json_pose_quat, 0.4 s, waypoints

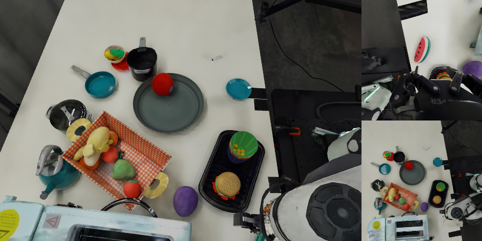R 330 226 102, -4 -1 -100, 99 -10 -4, 88. Camera 527 268 731, 3 -46 -89, -100 -6 0
{"arm": {"position": [0.330, 0.226, 0.102], "rotation": [0.011, -0.741, -0.671, 0.017], "gripper": 0.088}}

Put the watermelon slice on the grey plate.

{"arm": {"position": [0.314, 0.257, 0.096], "rotation": [0.032, -0.759, -0.649, 0.025]}}
